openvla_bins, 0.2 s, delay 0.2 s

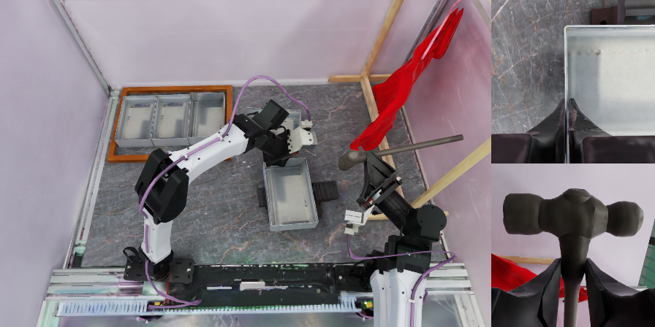R 293 -10 772, -63 -72 28, -16 -23 -96, 25. L 114 -3 972, 63 33 70, 8 87 -48, 3. Camera 998, -2 -48 -88

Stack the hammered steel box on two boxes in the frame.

128 128 129 128 128 128 0 105 141 123 122 95 80 0
